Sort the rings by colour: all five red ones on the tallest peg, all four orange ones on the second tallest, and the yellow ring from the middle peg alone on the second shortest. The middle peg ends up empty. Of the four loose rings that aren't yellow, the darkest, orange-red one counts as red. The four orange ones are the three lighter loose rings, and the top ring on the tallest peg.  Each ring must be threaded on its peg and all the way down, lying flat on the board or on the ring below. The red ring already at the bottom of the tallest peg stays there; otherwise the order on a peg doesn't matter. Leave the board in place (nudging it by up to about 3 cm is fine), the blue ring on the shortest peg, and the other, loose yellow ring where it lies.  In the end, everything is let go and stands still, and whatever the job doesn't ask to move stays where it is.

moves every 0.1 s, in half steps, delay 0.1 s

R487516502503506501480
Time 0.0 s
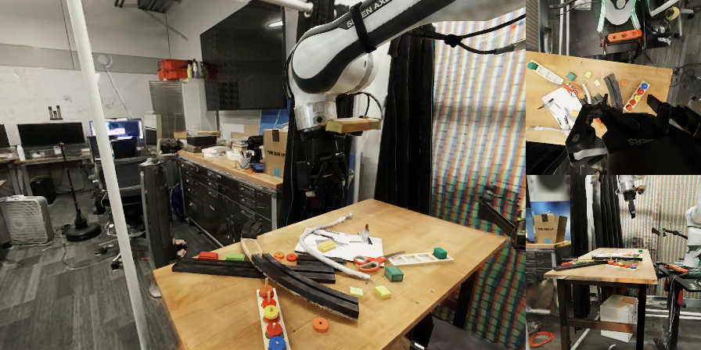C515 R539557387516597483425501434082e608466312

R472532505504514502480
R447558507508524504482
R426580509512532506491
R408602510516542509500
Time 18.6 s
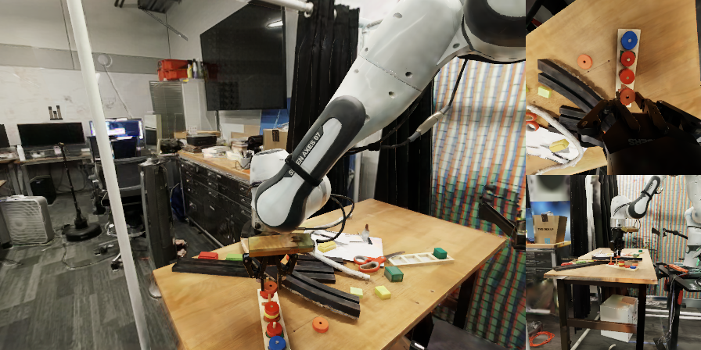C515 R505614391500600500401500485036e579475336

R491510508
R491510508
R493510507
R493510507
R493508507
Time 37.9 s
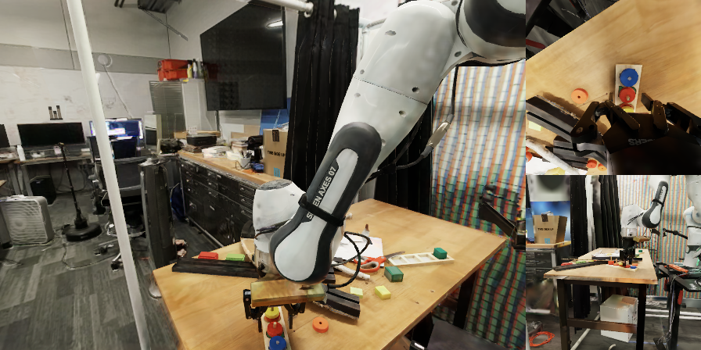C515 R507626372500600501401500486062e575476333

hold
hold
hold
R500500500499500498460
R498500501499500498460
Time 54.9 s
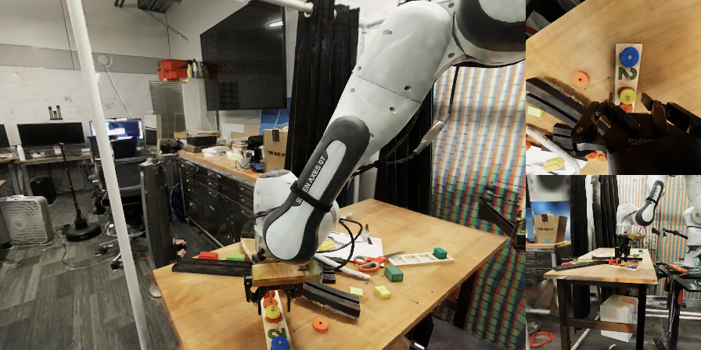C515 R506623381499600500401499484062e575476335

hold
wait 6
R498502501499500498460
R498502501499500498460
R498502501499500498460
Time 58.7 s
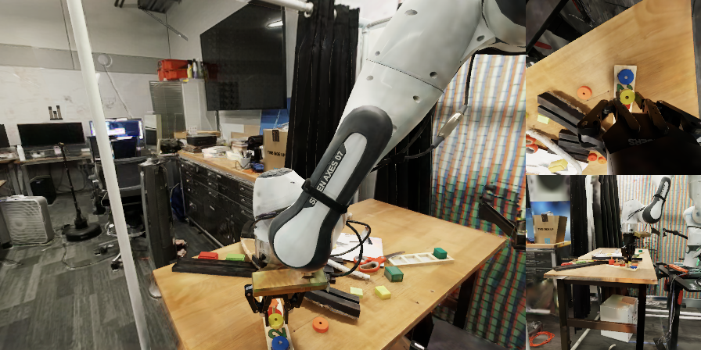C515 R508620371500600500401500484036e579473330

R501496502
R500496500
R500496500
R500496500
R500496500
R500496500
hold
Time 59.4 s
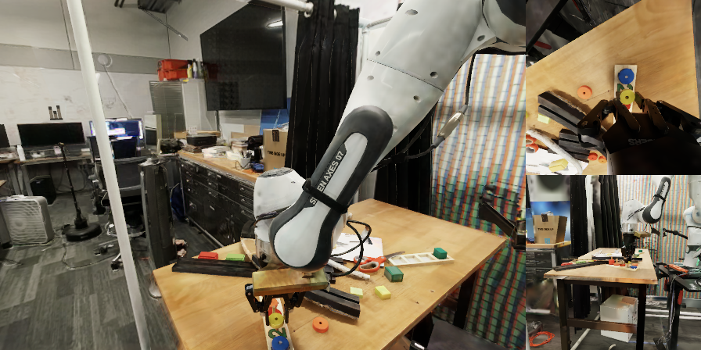C515 R508620371500600500401500484036e579473330

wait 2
R503504498
R505508497
R503508498
R502508499
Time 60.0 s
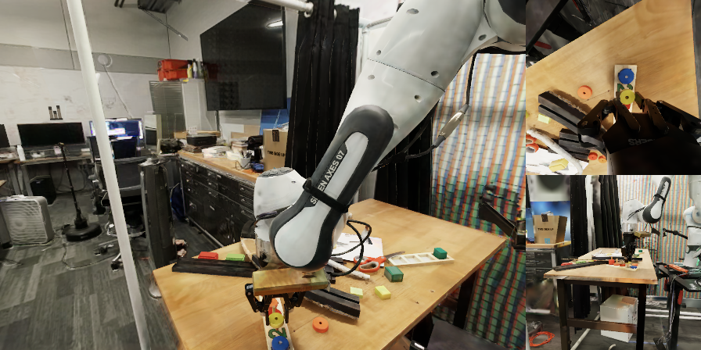C515 R508620371500600500401500484036e580473330

R500508500
R500508500
R498508501
R498508501
R498508501
R498508501
R498508501
R497508502
R496512501
R496514501
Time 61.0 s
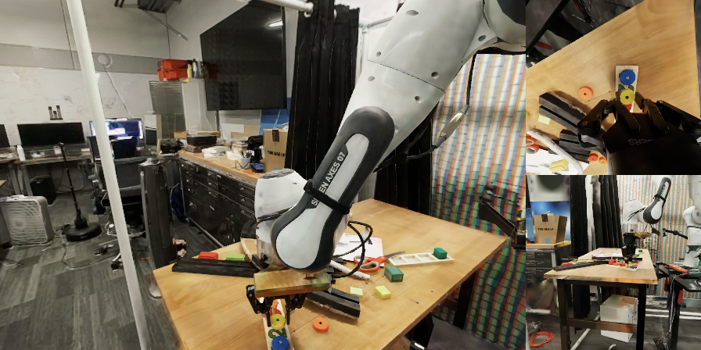C515 R508621371500600500401500484036e579473330

R498518501
R498520501
R498518501
R497518502
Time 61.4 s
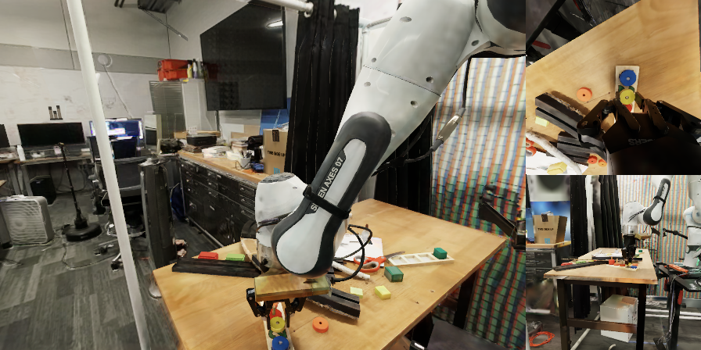C515 R508623371500600500401500483036e578474331

R496518501
R496514501
R496510501
R497506502
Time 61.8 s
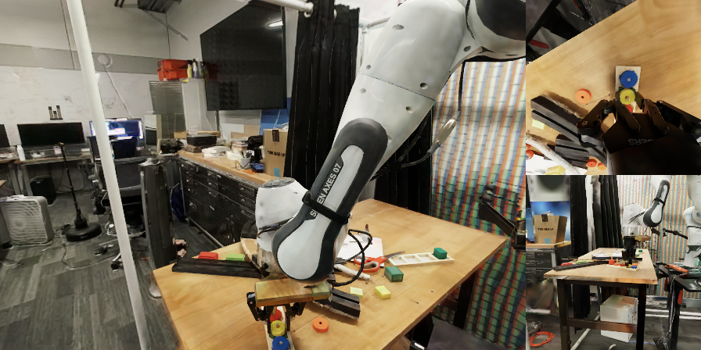C515 R508625371500600500401500483036e576475332

R495502503
R495500503
R495500503
R495500503
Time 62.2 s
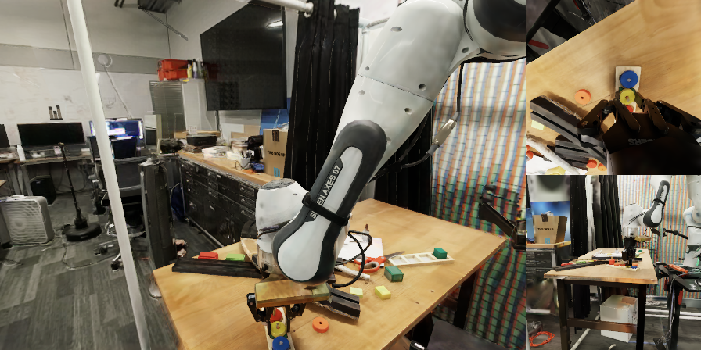C515 R509626371500600500401500483036e576475332

R497500502
hold
hold
hold
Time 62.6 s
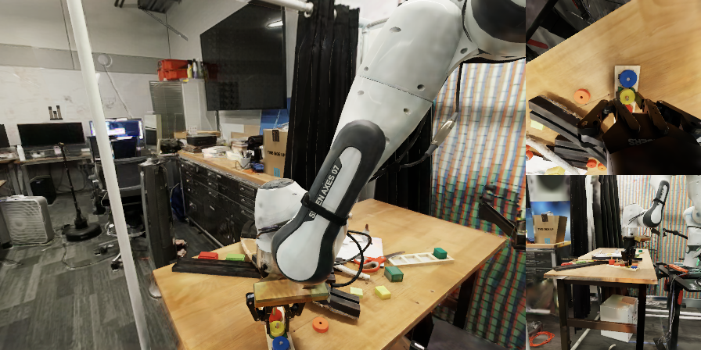C515 R508626371500600500401500484036e576475332

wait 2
R500498500500500500527
R500498500500500500527
R500496500500500500527
R502496499500500500519
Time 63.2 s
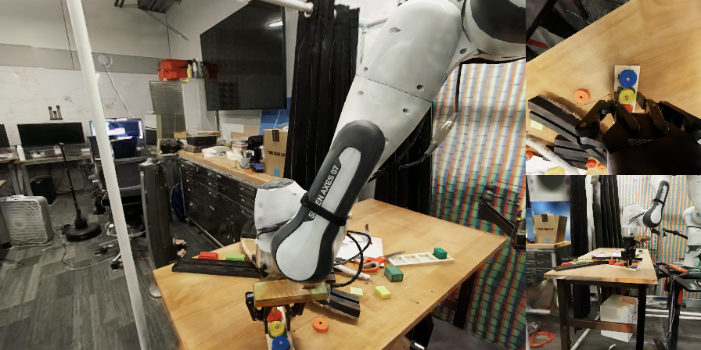C515 R508626371500600500401500484047e576475332

R500480510500500500511
R499466520
R496472547
R498482567
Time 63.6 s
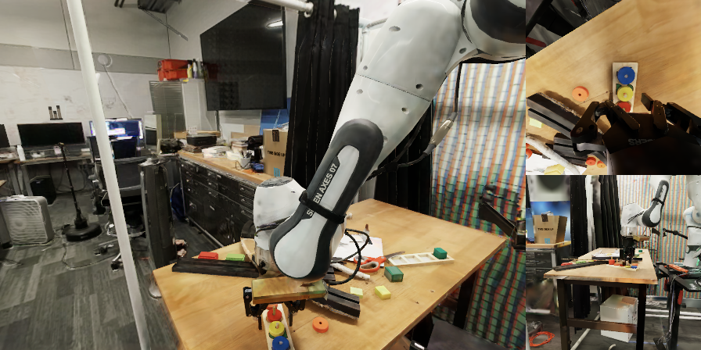C515 R506624373499600501401499484062e576475332

R502504559
R504526541
R504530517495496496500
R502524503495496496500
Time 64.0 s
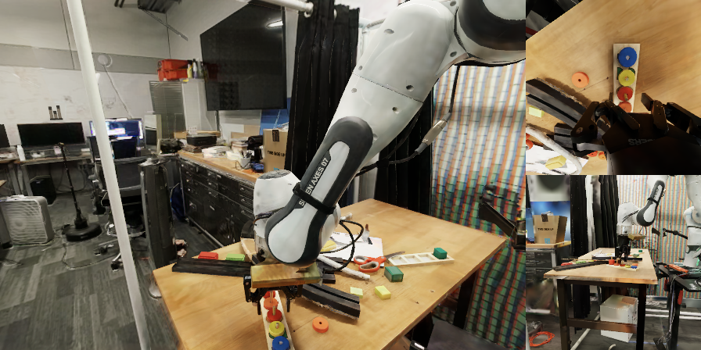C515 R506624381499600502401500485062e575476335

R500512500
hold
hold
hold
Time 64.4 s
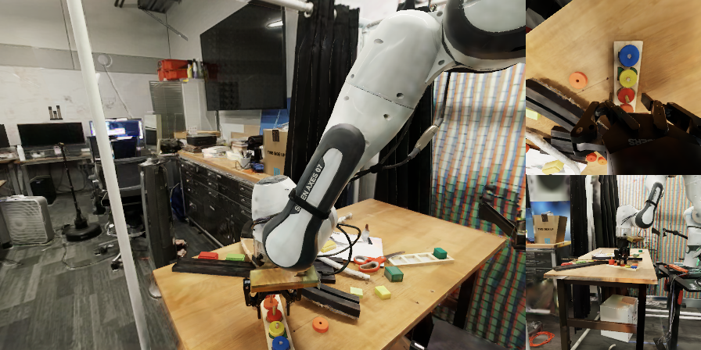C515 R506626382500600501401501485062e573478336

R503498498
R503500498
R502500496
R502498496
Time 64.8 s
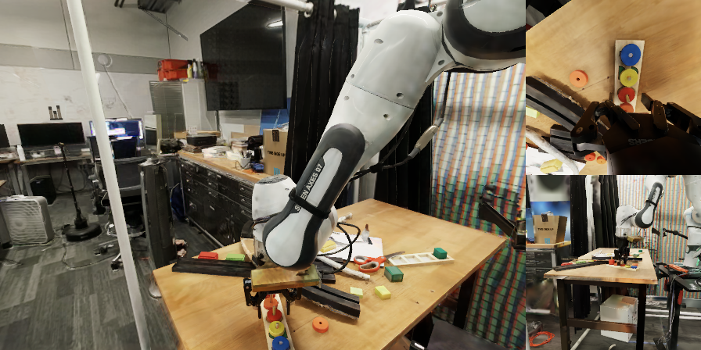C515 R506626382501600501401501483062e573478336

R499498496
R499498496
hold
hold
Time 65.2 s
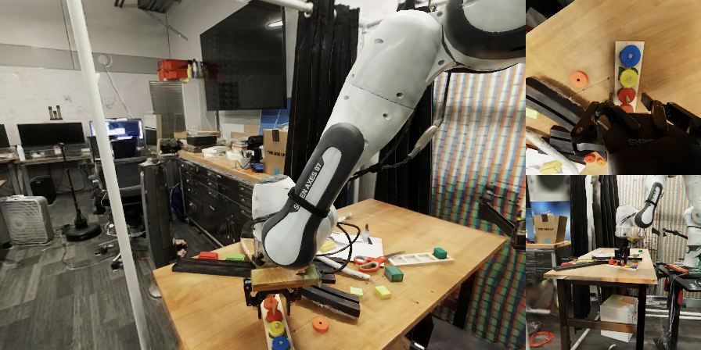C515 R506626382501600500401501484062e573478337

hold
hold
R503500501501500502460
R503500501501500502460
R503500501501500502460
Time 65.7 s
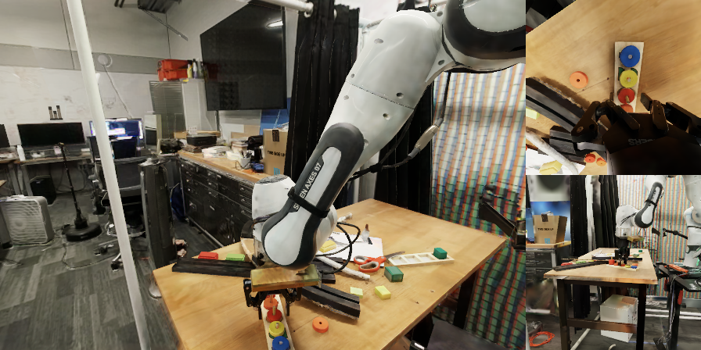C515 R506626382501600500401501484055e573478337

R503500501501500502460
R503500501501500502460
R502500499501500502465
R503500498500500500465
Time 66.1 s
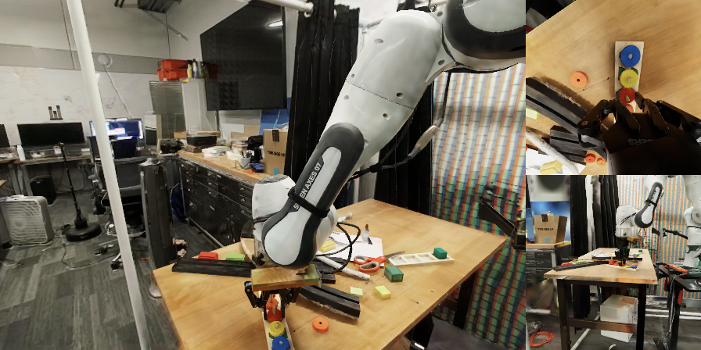C515 R506626382501600500401501484036e574478337

R505500497500500500465
R507486495
R507474493499500498490
R505458494
R504448495
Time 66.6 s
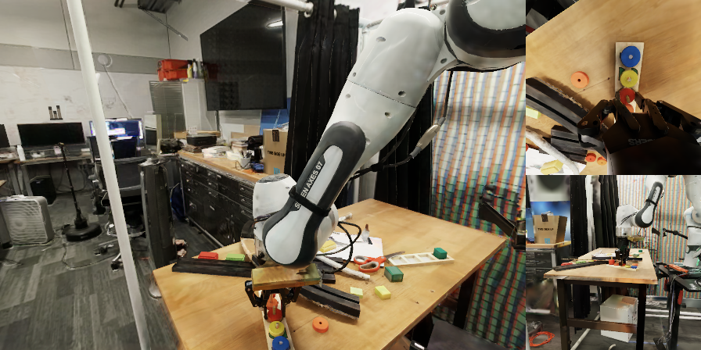C515 R506625382500600500401500484036e574477336

R504442495
R504440495
R503440501
R502442506
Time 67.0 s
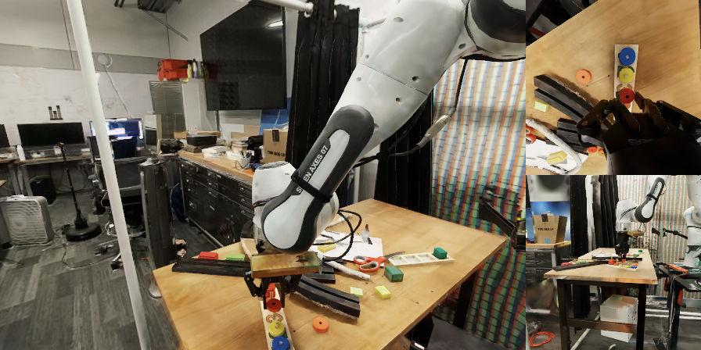C515 R506618382500600500401500484036e578474333

R499452530499500498490
R493462553
R488472574
R484480589
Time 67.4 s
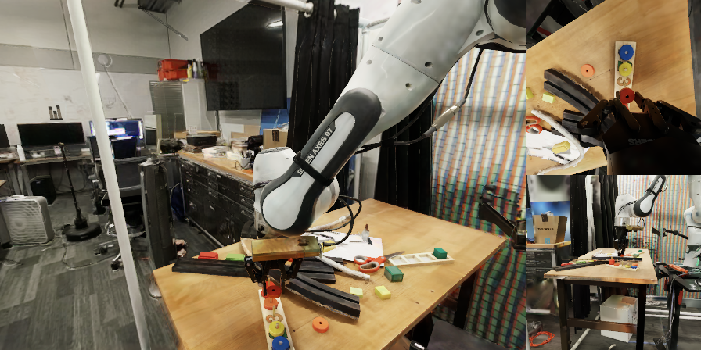C515 R506611386499600501401500484036e582473331

R479496590499500498490
R477510586
R480528562
R484540540
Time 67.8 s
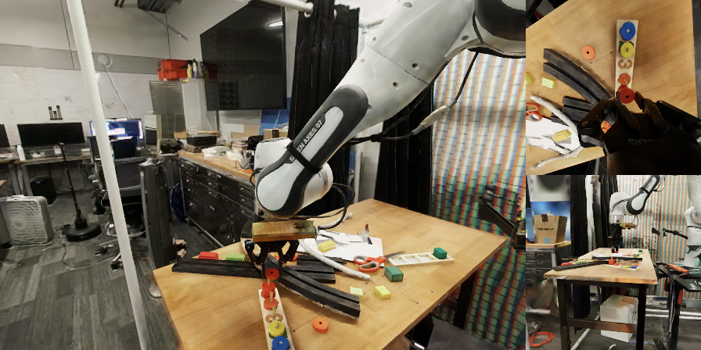C515 R505608398498600502401498484036e581474335

R486536522497498495490
R486526512
R486514512
R486508512
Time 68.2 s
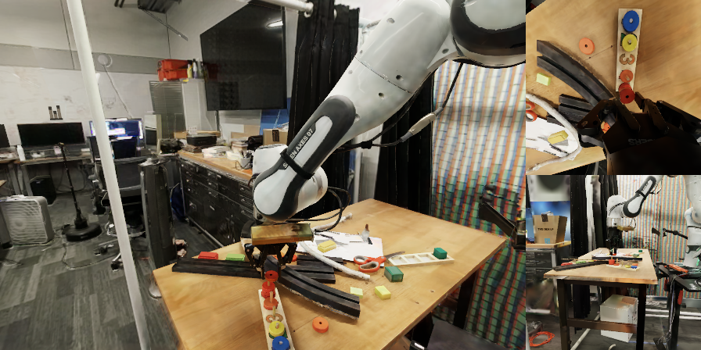C515 R505612400499600501401500483036e578476338

R488504511
R490506510
R490506507
R495506503
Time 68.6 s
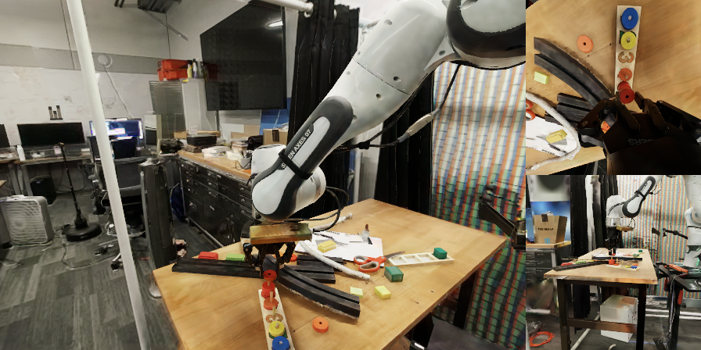C515 R504612401499600501401499483036e577477339

R498504501
hold
hold
hold
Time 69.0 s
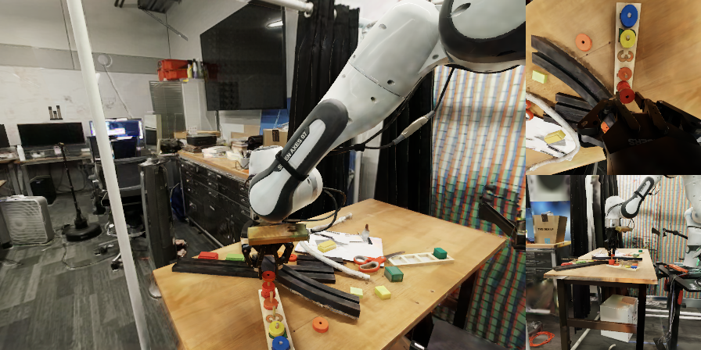C515 R503613402500600500402500483036e576478340

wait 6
R502502499
R503506501
R503508501
R502508499
R502510499
R502510499
R502510499
R502510499
R502510499
R500510500
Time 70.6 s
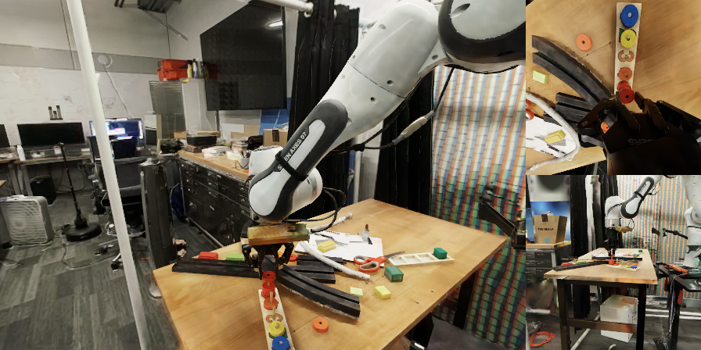C515 R503613402501600500402501483036e575478340

R498508501
R497506502
R497508502
R497512502
R497518502
R497522502
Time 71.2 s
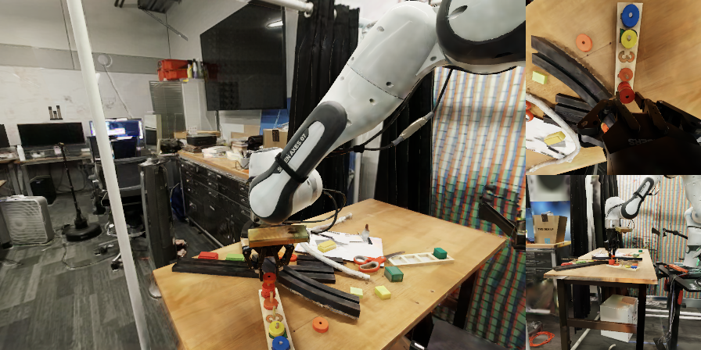C515 R503615402501600500402501483036e575478340

R498518504
R498516504
R496514505
R496510505
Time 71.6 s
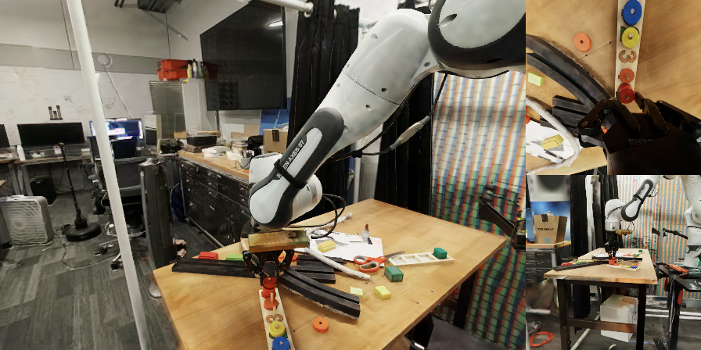C515 R504618401501600499402501483036e574480341

R496506505
R496502505
R496500505
R496500505
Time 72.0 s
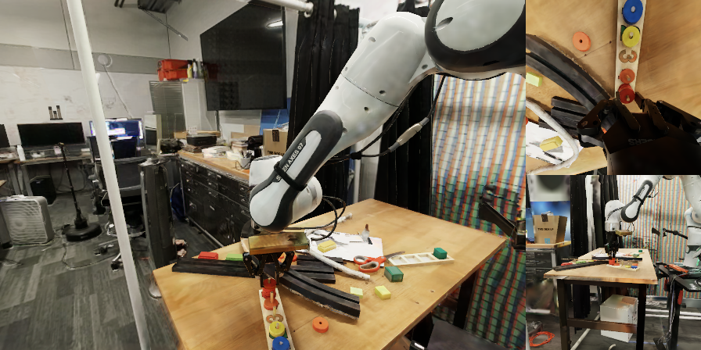C515 R504619402501600499402501483036e573480342

R498500504
hold
hold
hold
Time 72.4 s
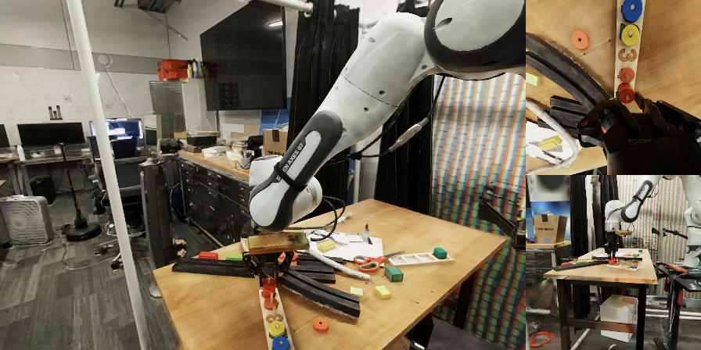C515 R503619402500600500401500483036e573480342

hold
R500500500500500500519
R500498500500500500519
R500496500500500500519
R500496500500500500512
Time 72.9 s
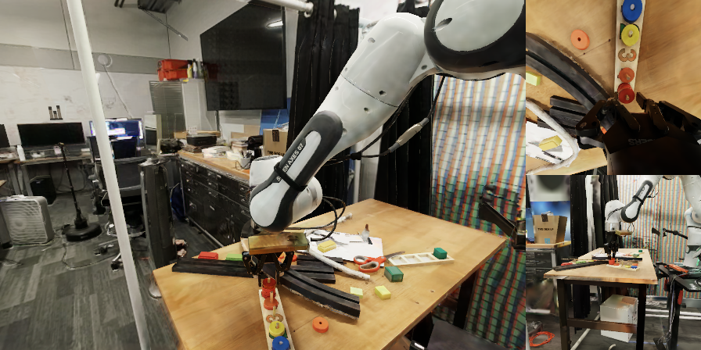C515 R503619402500600500401500483046e573480342

R500472500
R500450500
R522424482500506500500
R546404464499510498500
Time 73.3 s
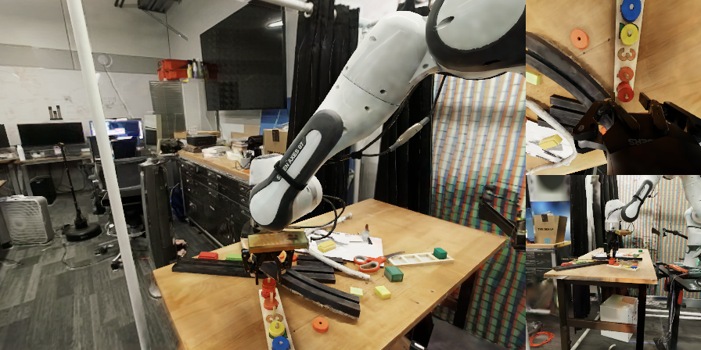C515 R503617403499600501401499483054e574479341

R589416429496520498500
R623436401496528498500
R643464383496532498500
R649484378496534498500
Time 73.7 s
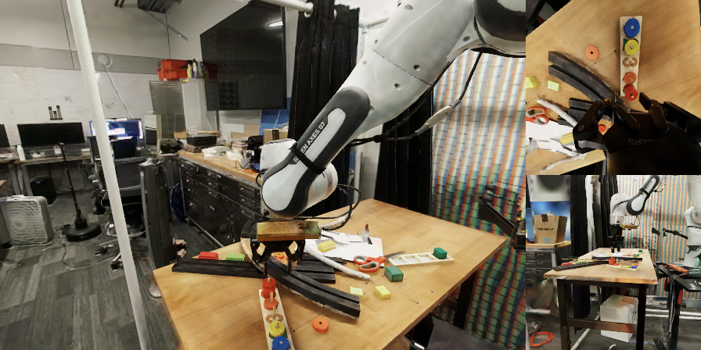C515 R512608397499600501400500491054e583473333

R629508392500534500500
R611528407501532502500
R577540435501522502500
R550546460501514502500
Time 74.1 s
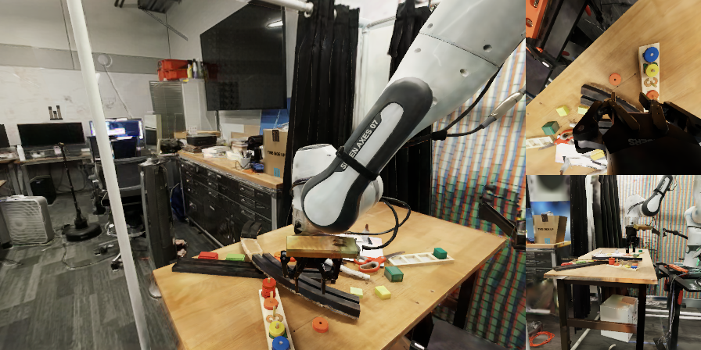C515 R529611382500600499400500507054e594468324

R526530482503508501500
R511514495
R504504502
R501500504
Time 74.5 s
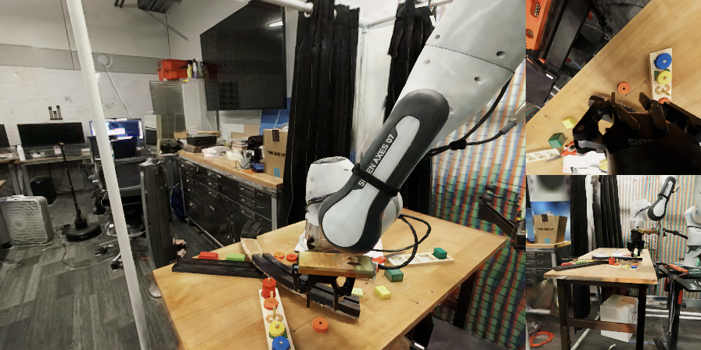C515 R534616378499600500401499510054e595468324

R501498504
R502500503
R502500503
R502500503
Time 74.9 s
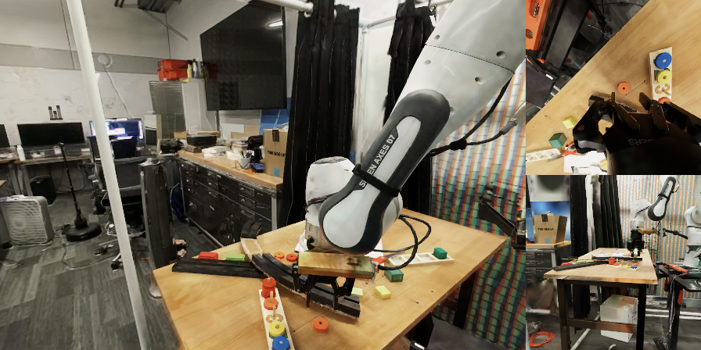C515 R534616378499600500401499511054e595468324

hold
hold
hold
hold
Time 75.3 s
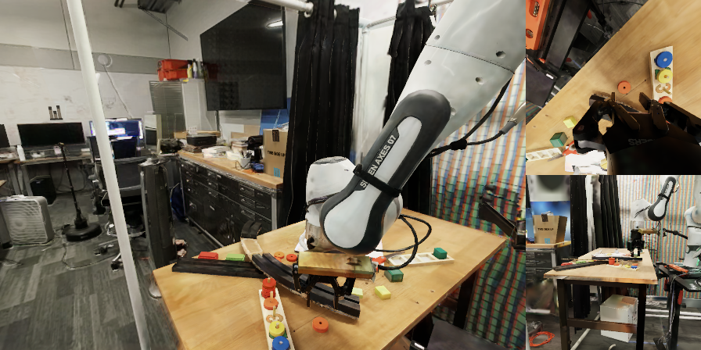C515 R534616378500600501401500511054e595468324

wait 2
R499510498
R498522497
R498536497
R498548497
R498552497
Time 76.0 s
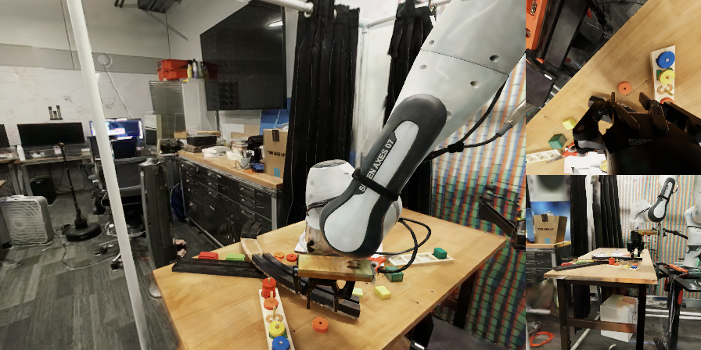C515 R534619378500600501401500511054e593468325

R499552498
R497546499
R497538502
R497528502
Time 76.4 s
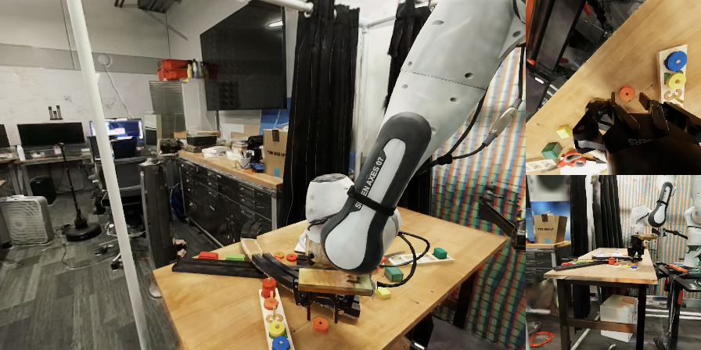C515 R535626377500600500401500511054e588470330

R496520505
R496512505
R495506506
R496502505
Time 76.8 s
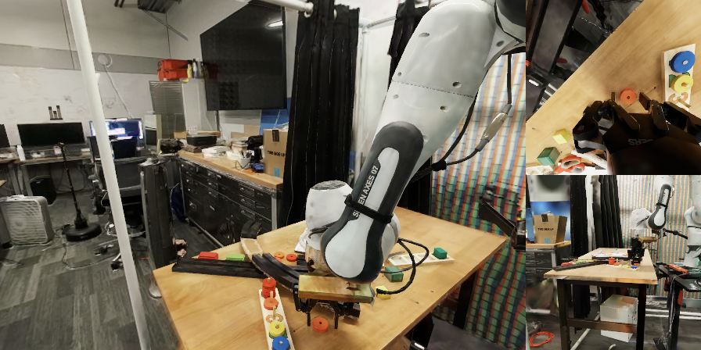C515 R535629377500600500401500511054e585472332

R496502505
R496500505
R498502504
R498502504
hold
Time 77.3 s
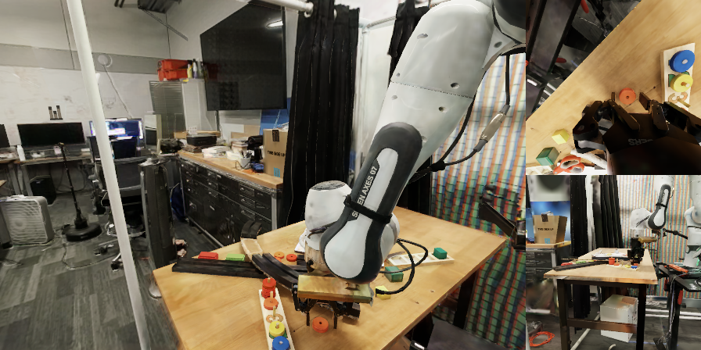C515 R534629377500600500401500511054e585472332

hold
hold
hold
hold
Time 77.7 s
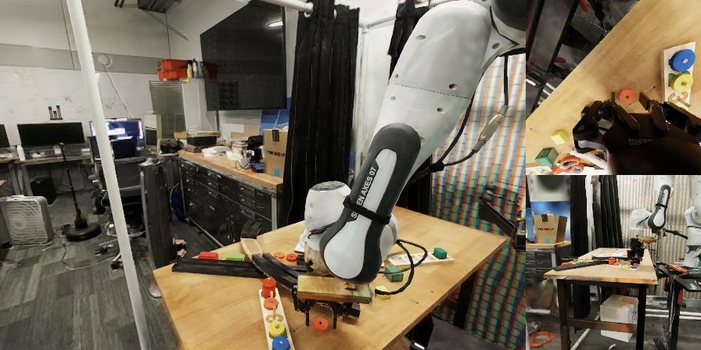C515 R534629378500600501401500511054e585472333

hold
R500500500500500500460
R500500500500500500460
R500500500500500500460
R500500500500500500460
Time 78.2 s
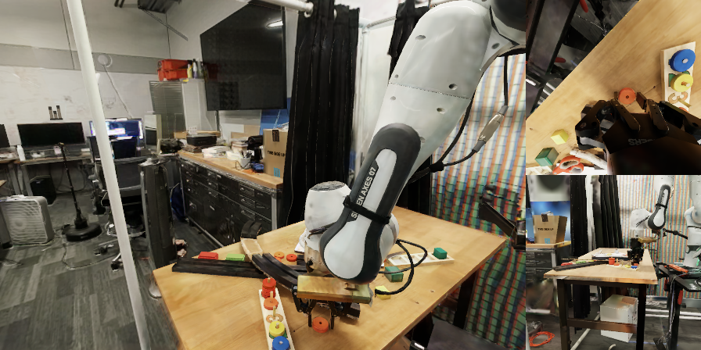C515 R534629378500600501401500511040e585472333

R500500500500500500464
R500500500500500500464
R502500499499500498464
R504500495
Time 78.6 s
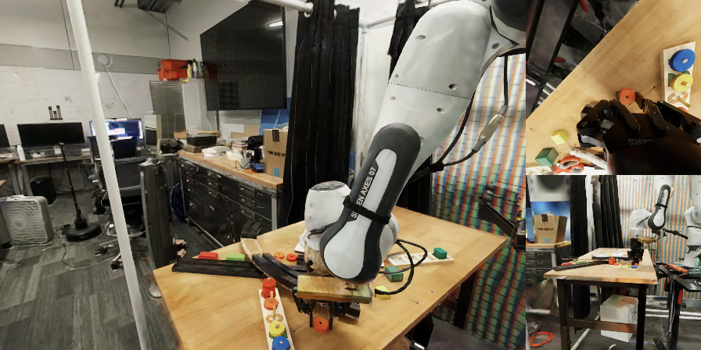C515 R534629378500600501401500511037e585472332

R507484493496500498490
R510468490495500496490
R509436492495496496490
R507406493496494498490
R495378496497486499490
R488366496498480501490
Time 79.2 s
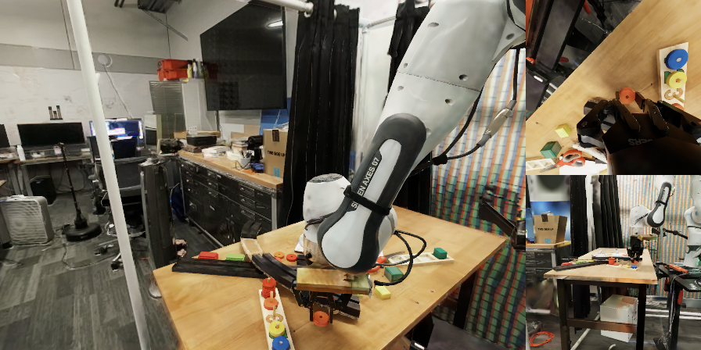C515 R534624379501600500401501510037e588470329

R452380508498474501490
R422400520496472501490
R389438530494470499490
R369474539492468498490
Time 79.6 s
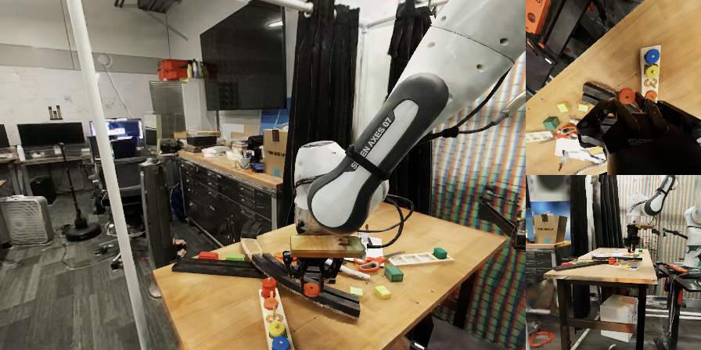C515 R527607383500600503400500499037e595467323

R374512536492472498490
R386540535491476497490
R418558522491484497490
R446562513491488497490
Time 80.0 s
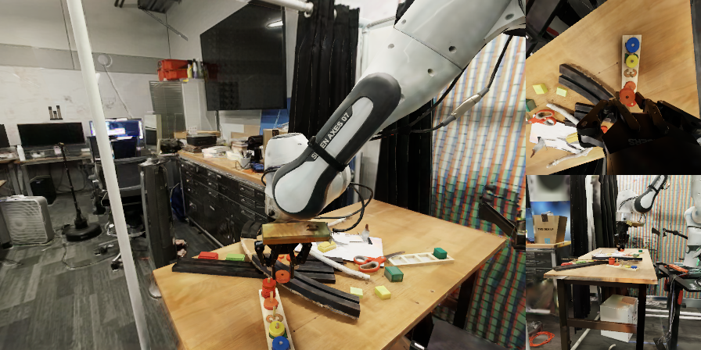C515 R511606391499600503401499487037e587471329

R466554504493492497490
R474544498496494501490
R482524495497496502490
R485510493497496502490
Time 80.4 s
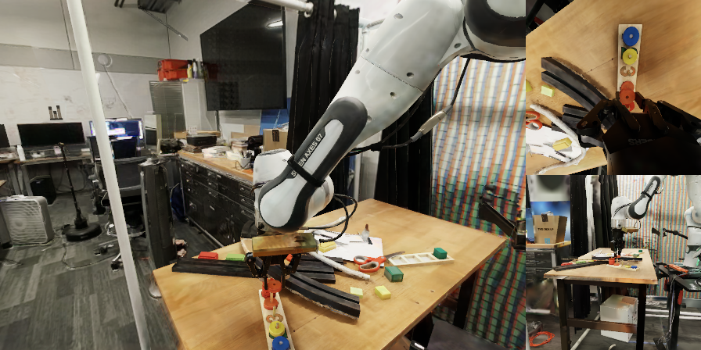C515 R507615393501600501401501485037e579475335

R487498492
R487494492
R489494491
R490494490
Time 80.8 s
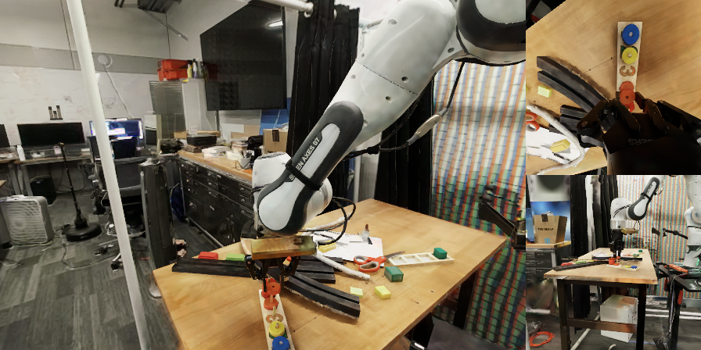C515 R506616393501600501401501485037e578476336

R492496488
R493496490
R497496492
R499498496
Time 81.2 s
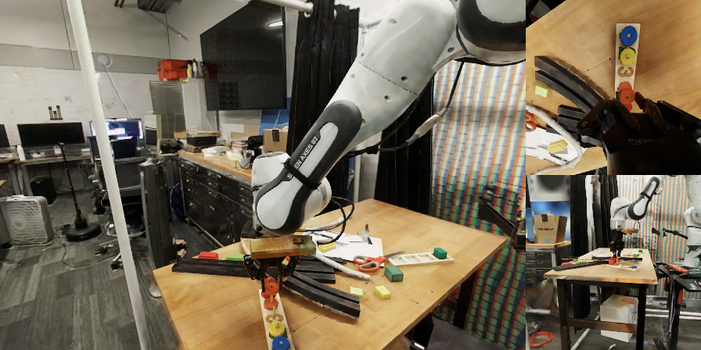C515 R505615392500600500401500484037e577476336

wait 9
R503502498
R503508498
R503508498
R503510498
R503510498
R503510498
R503510498
R502510499
R502510499
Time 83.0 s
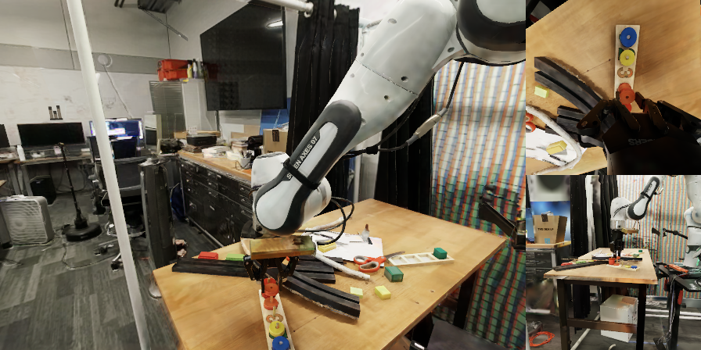C515 R505616392500600500401500483037e577476336

R500508500
R498506501
R497504502
R497502502
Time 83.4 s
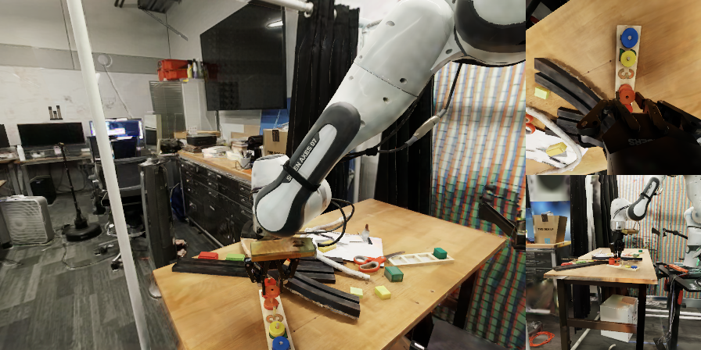C515 R506617391501600499401501483037e577476336

R497502502
R497504502
R497508502
R497508502
R498506501
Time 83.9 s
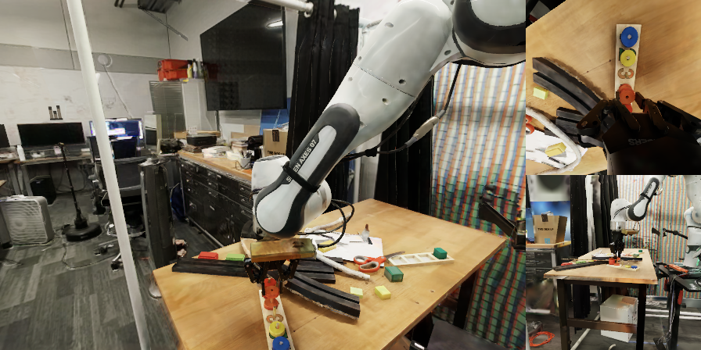C515 R505617391500600500401500483037e577476337

hold
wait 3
R500510500
R500522500
R502534499
